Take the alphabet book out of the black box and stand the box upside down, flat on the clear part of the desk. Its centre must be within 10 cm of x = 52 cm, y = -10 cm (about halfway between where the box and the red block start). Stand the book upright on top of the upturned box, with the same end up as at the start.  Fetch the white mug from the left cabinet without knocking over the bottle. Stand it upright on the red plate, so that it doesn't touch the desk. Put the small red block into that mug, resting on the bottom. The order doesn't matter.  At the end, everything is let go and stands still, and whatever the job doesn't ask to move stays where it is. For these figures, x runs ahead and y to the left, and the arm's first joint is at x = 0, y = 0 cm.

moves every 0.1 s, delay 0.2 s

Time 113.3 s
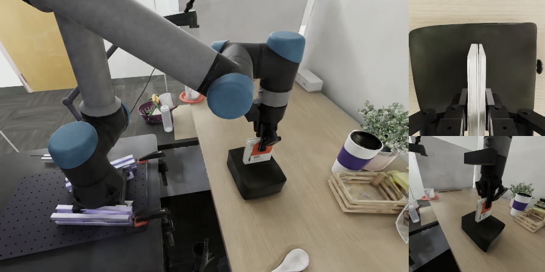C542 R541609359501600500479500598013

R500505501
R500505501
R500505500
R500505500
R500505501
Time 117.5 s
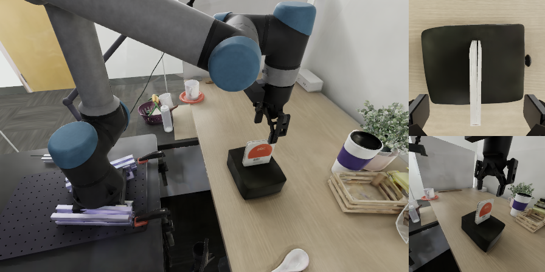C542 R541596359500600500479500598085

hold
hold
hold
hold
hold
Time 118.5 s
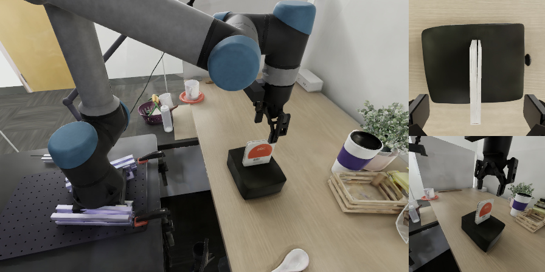C542 R541596359500600500479500598085

hold
hold
hold
hold
hold
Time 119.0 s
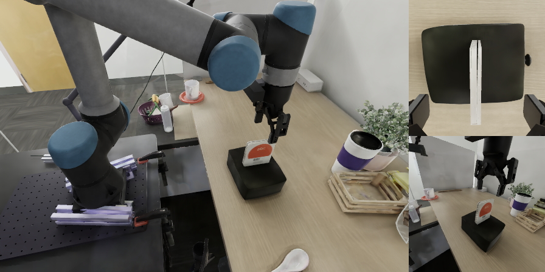C542 R541596359500600500479500598085

done
